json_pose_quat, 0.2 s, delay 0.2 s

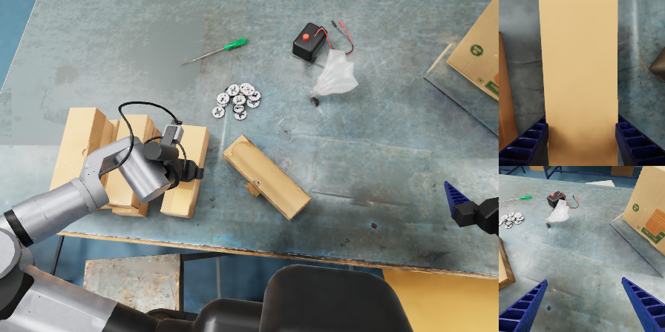R 340 -307 264, 78 24 -58, 29 -96 0, 103. L 387 316 30, 34 -2 -94, -6 -100 0, 73. Camera 135 29 870, 31 13 -94, 10 -99 -10
{"right": {"position": [0.340, -0.307, 0.264], "rotation": [0.068, -0.880, -0.130, -0.451], "gripper": 0.103}, "left": {"position": [0.387, 0.316, 0.030], "rotation": [0.005, 0.985, -0.030, 0.172], "gripper": 0.073}}

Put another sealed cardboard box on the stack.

{"left": {"position": [0.387, 0.316, 0.042], "rotation": [0.004, 0.985, -0.031, 0.172], "gripper": 0.050}}
